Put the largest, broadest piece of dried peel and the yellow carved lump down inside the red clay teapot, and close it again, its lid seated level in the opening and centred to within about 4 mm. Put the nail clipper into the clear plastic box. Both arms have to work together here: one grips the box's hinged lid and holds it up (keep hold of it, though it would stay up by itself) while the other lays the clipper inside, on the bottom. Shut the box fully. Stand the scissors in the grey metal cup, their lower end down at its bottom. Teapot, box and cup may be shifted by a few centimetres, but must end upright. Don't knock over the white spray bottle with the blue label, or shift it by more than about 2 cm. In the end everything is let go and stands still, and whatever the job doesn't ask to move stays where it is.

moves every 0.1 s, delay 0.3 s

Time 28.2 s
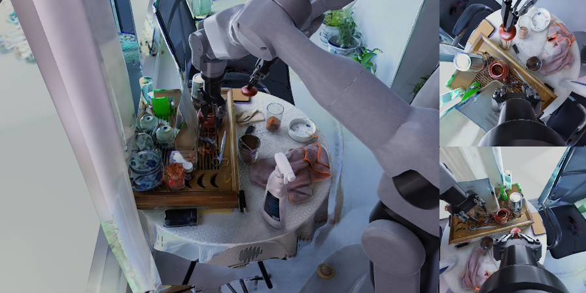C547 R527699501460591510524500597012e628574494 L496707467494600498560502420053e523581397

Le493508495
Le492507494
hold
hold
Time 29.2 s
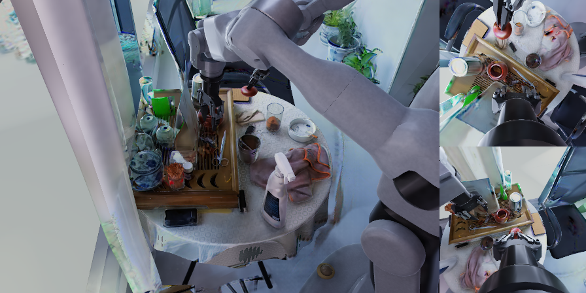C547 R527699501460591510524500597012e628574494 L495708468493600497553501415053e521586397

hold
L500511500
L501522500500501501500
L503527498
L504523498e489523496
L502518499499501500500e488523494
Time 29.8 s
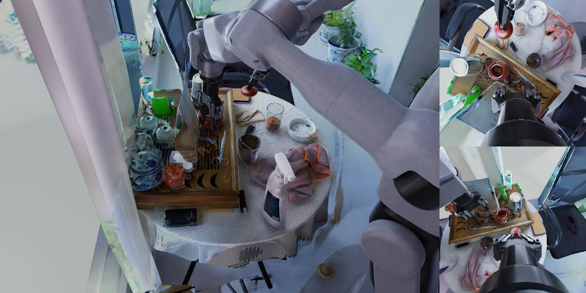C547 R527699501460591510524500597012e628574494 L494711469492600498553502415053e520588397

L504514500
L502510501
L500509500
L501509500e494513496
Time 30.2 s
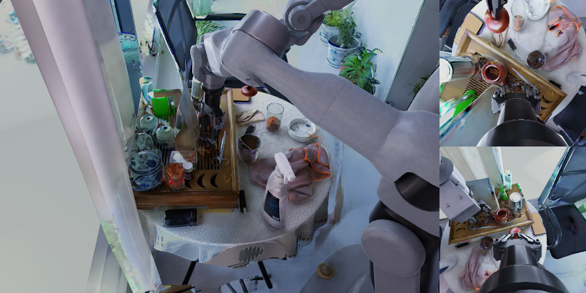C547 R527699501460591510524500597012e628574494 L495719468492600497552501415053e518595396

L501508500e493514494
L503509500
L501507500
L500506500
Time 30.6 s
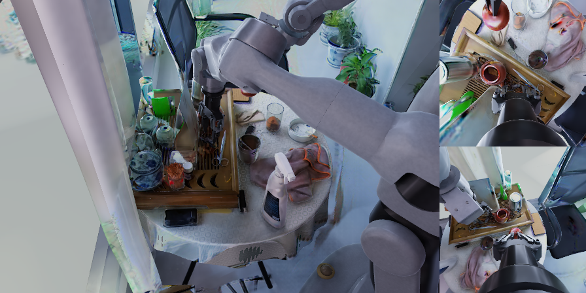C547 R527699501460591510524500597012e628574494 L495722468492600497552501414053e516599396

L501504500500501500495
L502504500500501500495e497506497
L502504499500500500490e497506497
L503504498500500499490
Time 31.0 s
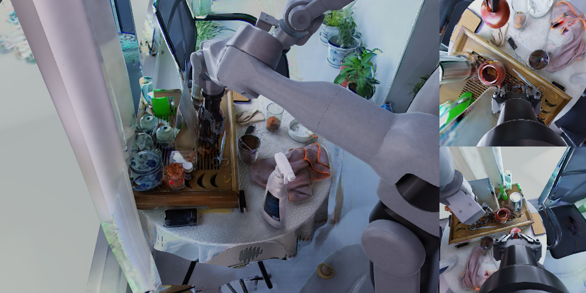C547 R527699501460591510524500597012e628574494 L495723468492600497552502415052e516601395

L504504497499500499490
L504504497499500499490
L504504497499500499495
L503503497499500499495
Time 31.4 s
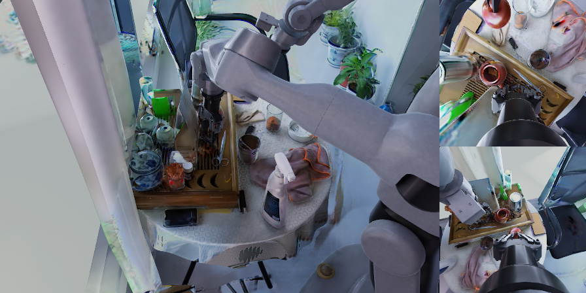C547 R527699501460591510524500597012e628574494 L494723469492600498552503414045e515602395

L503503498499500499495
L503503498499500499505
L503503498
L502503499
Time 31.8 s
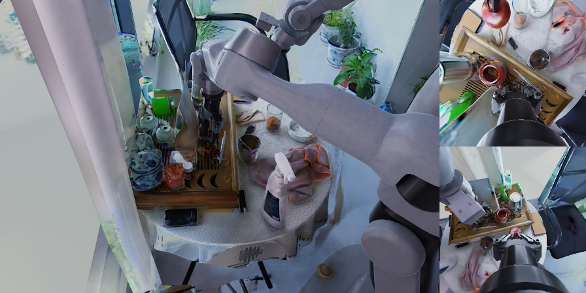C547 R527699501460591510524500597012e628574494 L494723469492600498552502415045e515602395

L502503499
L502503499
L502503499
L502503499
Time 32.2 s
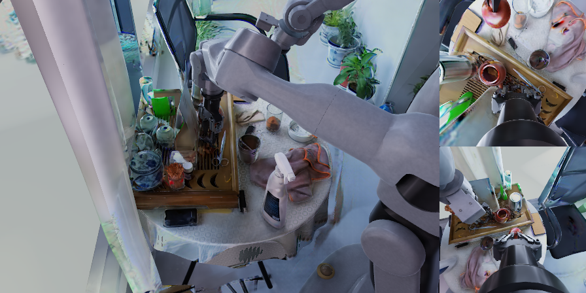C547 R527699501460591510524500597012e628574494 L494723469492600497552502415045e515602395

L502503499
L502503499
L502503499
L502503499
L502503499
L502498499
L502493498
L503487497
L499480498
L499476496e493488484
L502475494e492488481
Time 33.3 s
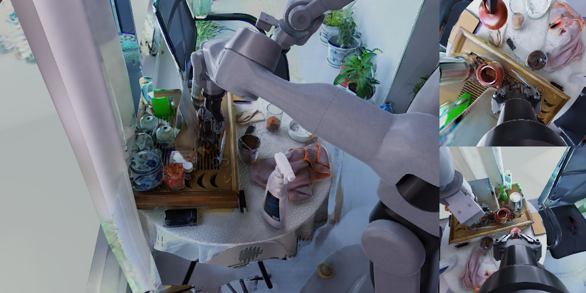C547 R527699501460591510524500597012e628574494 L496722467494600496551500414045e515601394

L502483498
L499491503
L497496502
L497496502
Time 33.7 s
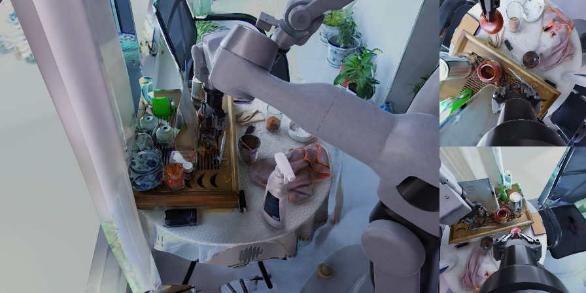C547 R527699501460591510524500597012e628574494 L497715464494600496552500414045e513597390

L497496503
L496496503
L496496503
L497497502
L498498501
hold
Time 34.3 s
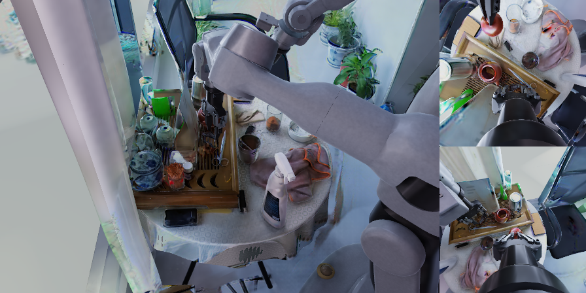C547 R527699501460591510524500597012e628574494 L497714465493600496552500414045e513596389

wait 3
L502492489503494499500
L504483478506487497500
L506483471507485495500
L508487471507486495500
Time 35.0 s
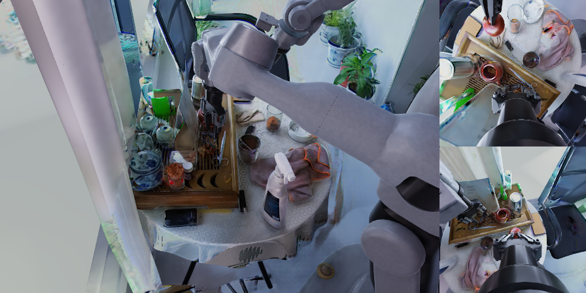C547 R527699501460591510524500597012e628574494 L496712464493600498555503417045e511595384

Re495493494 L506491471506486495500
Re495493493 L503493474506486495500e494492459
R501499502 L501496474506486495500e497491461
L497497472506486496500
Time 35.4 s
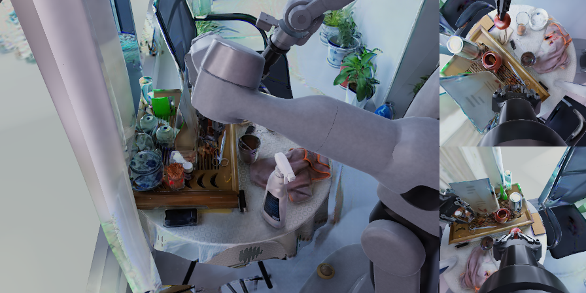C547 R527700500460591509524500597012e628574493 L496706452498600508573507433045e505591366

L497499471506485495500
L499497473507485495500
R487501492 L499496477506487496500e504495463
R474503484 L500497478505488495500e506490470
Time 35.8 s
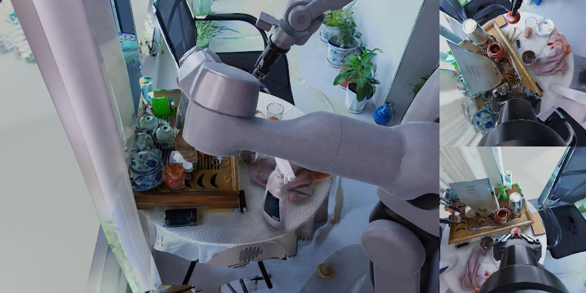C547 R527699501460591510524500597012e626573492 L494704441501598518587508452045e504590348

R474503484 L500498483504492497500
R476503487 L499500482504491497500
R477504489 L501498484504491497500e506496477
R478504488e487515500 L499499485503492497500e507492482
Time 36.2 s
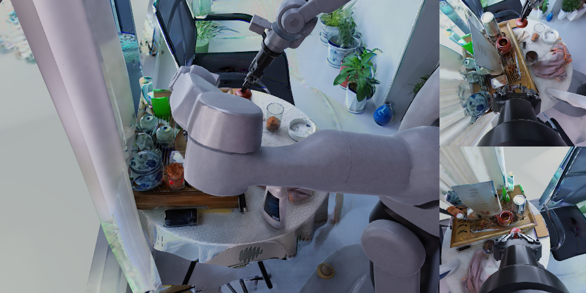C547 R520700496460591510524500597012e620574490 L491702432502596526595506469045e505590333

R485503493e494514503 L501500490502495498500
R487502493 L501501490502495498500
R488502496 L501499491502495498500e506491491
R489503494 L501500491502496498500e506486495
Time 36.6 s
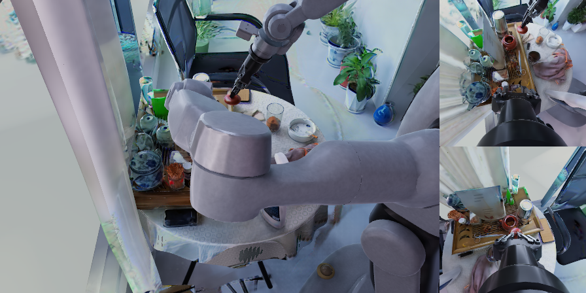C547 R512702492460591510524500597012e614578489 L490701427502595531598505480045e507589325

R492503496 L501500493501497499500
R493502497e498509503 L502501494501497499500
R494501497e500510505 L501500495
R494501497 L502501495501498499500e505484504
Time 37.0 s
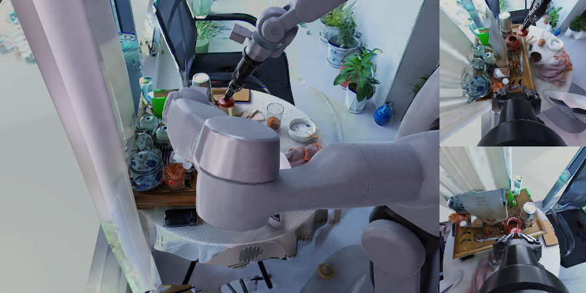C547 R508703490460591510524500597012e612581488 L490700423502594534599503487045e509587321

R495501498 L502501495501497499500e505479507
R494502498 L501501494500498499500
R496502497 L502502496
R498501498 L502501499e502491506
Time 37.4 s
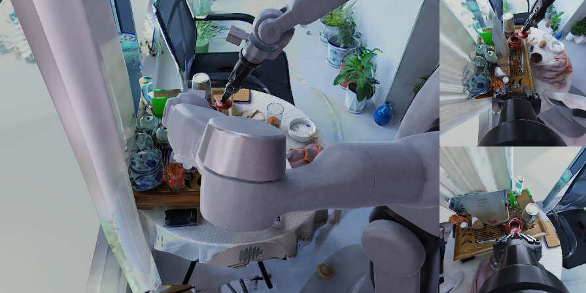C547 R506703489460591510524500597012e611584489 L489700422501593537600503491045e510584320

L502501500e502491506
hold
L502501499
L502501499
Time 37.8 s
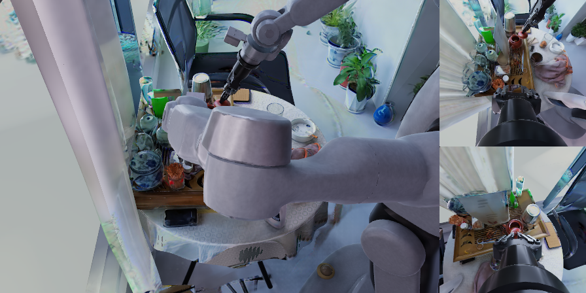C547 R505703489460591510524500597012e610584488 L489700421501593537600502492045e511581321

hold
hold
hold
hold
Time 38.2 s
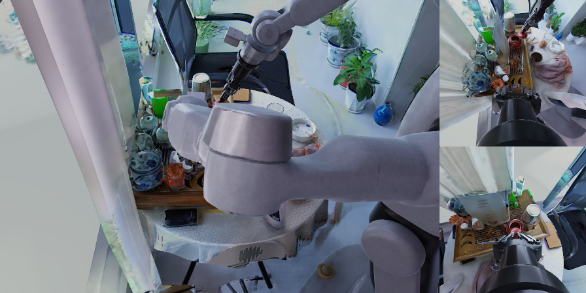C547 R505704488460591510524500597012e609585488 L490700421501593537600502492045e511581322

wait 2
R492503502
R484505504
R488504503
R489503504
R488505504e495514501
R488505503e495515502
R494503502
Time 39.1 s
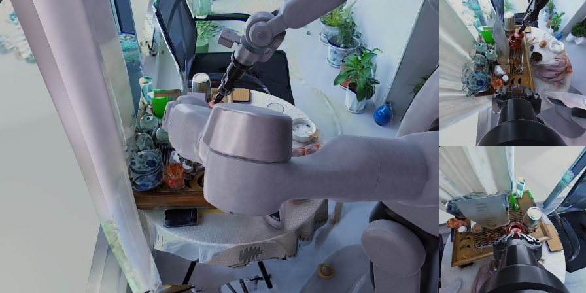C547 R500705490460591510524500597012e606588487 L490700421501593537600502492045e511581322

R496503502
R497505502
R497506501
R499504501
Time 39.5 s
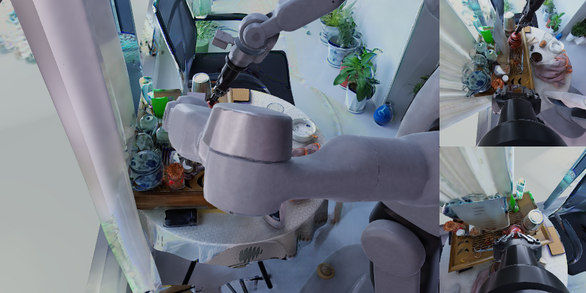C547 R496707490460591510524500597012e604592487 L490700421501593537600502492045e511580322

R500504501
R500504501
R500505501e502508504
R500506501e502508504
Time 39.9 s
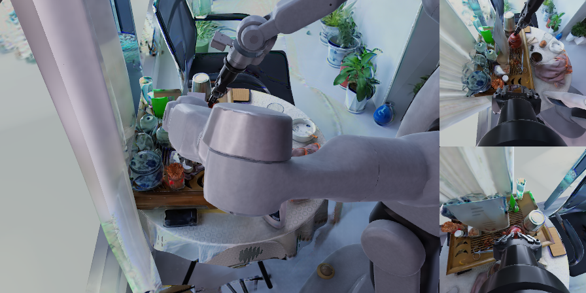C547 R496709490460591510524500597012e604593487 L490700421501593537600502492045e511580322

R501504501
R501501502
hold
hold
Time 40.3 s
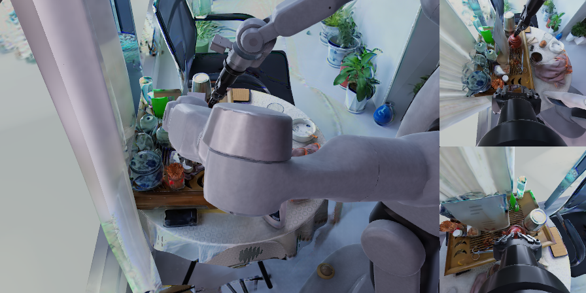C547 R495710490460591510524500597012e604595488 L490700421501593537600502492045e511580322

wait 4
R500500500500500500517
R500500500500500500517
R500500500500500500513
hold
hold
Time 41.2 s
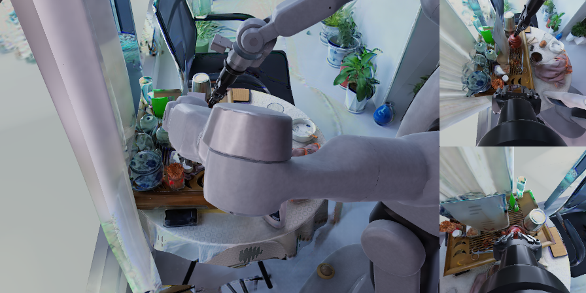C547 R495710491460591510524500597024e604595488 L490700421501593537600502492045e511580322

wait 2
R508490495500499501500
R515480491501499502500
R518482481501498505500
R520491470501496508500
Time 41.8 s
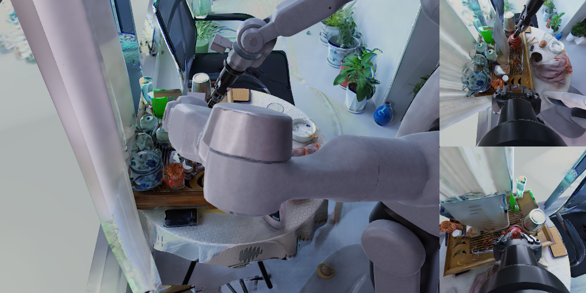C547 R497710490460591510524500597027e606594489 L490700421501593537600502492045e511580322

R524499467502495507500e526501517
R518501464502496507506e519510515
R509502458500496508506
R507504459501495507505
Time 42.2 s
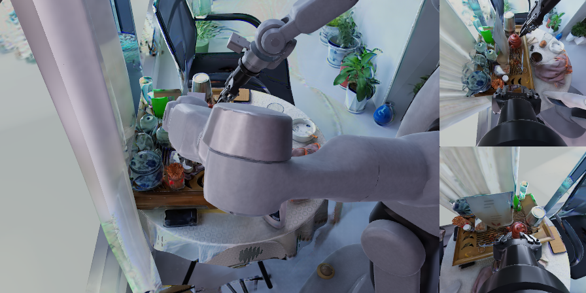C547 R504704483451586512520498598027e613590493 L490700421501593537600502492045e511580322

R500505464501496506512
R493507464501497506511e492523501
R489507464502497506507e490528501
R489508462500497506511
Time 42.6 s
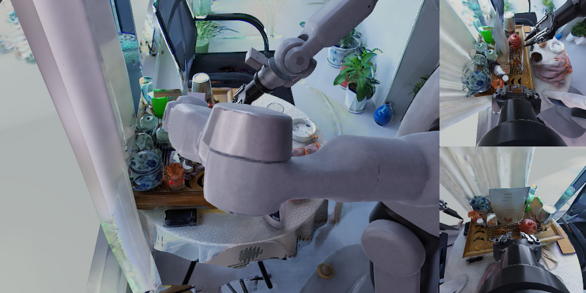C547 R506705469441580511516498599036e616594496 L490700421501593537600502492045e511580322

R488506464501497506510
R490506470501497506507
R493504478500497504500e496522500
R493506487501499502506e498525501
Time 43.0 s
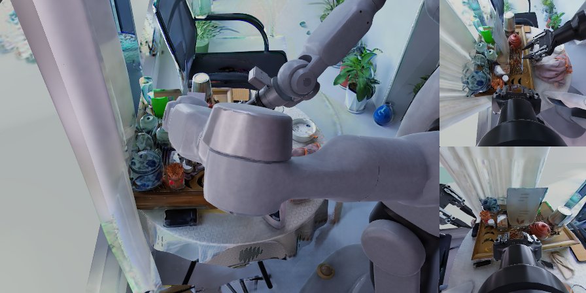C547 R502708457434574511513497599048e612602495 L490700421501593537600502492045e511580322

R489506490500500502506
R488505490
R489503493500500502500
R491502494e500519500
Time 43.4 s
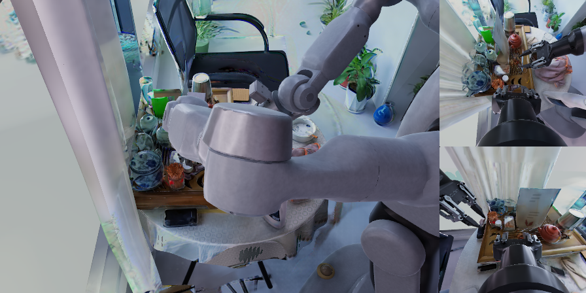C547 R498710448429570510510496599057e609610494 L490700421501593537600502492045e511580322

R494503495e503521502
R495502496499500501500
R494501498
R494501497
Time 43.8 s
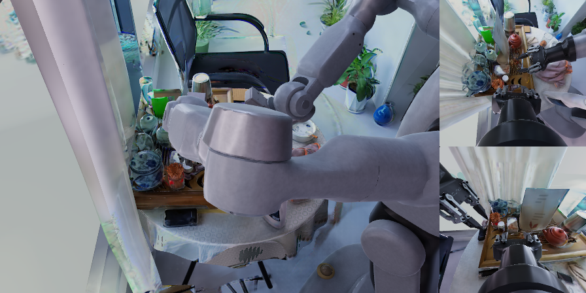C547 R495712446428569510510496599058e607615493 L490700421501593537600502492045e511580322

R494501496e501514499
R496501496500499501500e503516501
R499501499
hold
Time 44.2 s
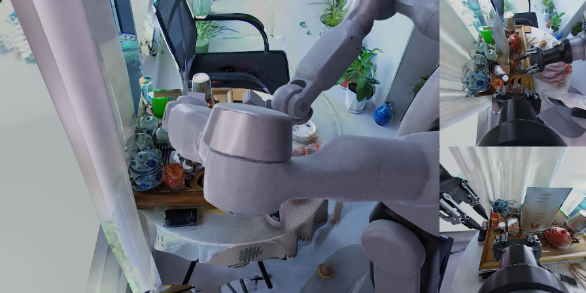C547 R492712444427568509509496600058e607619492 L490700421501593537600502492045e511580322

R498498500
hold
hold
hold
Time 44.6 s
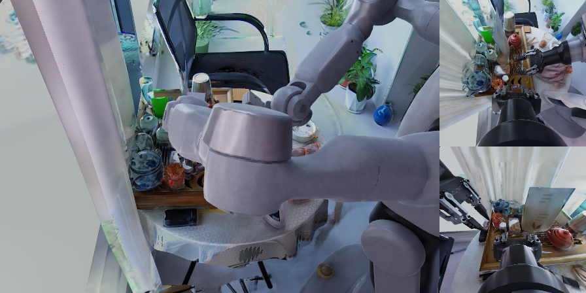C547 R492713444427568509509496600058e607622492 L490700421501593537600502492045e511580322

hold
R492506501
R485510501
R486511502
R489510503e499519496
R491509502e501521497
R493508501
R493505501500499500500
